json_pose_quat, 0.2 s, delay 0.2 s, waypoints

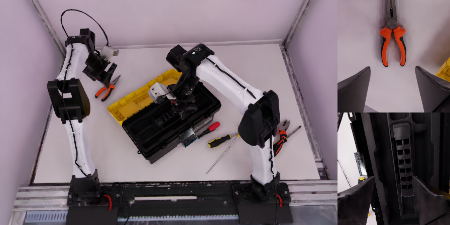R 260 -11 190, -28 45 -85, 87 49 -2, 64. L 483 325 83, 20 -15 -97, -57 -82 2, 72. Camera -199 -9 956, 51 3 -86, -1 -100 -4
{"right": {"position": [0.260, -0.011, 0.190], "rotation": [0.243, -0.489, -0.828, -0.129], "gripper": 0.064}, "left": {"position": [0.483, 0.325, 0.083], "rotation": [0.045, 0.947, -0.295, 0.118], "gripper": 0.072}}

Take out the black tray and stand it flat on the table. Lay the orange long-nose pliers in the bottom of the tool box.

{"right": {"position": [0.272, 0.008, 0.203], "rotation": [0.264, -0.411, -0.853, -0.183], "gripper": 0.066}, "left": {"position": [0.483, 0.324, 0.080], "rotation": [0.039, 0.948, -0.295, 0.114]}}
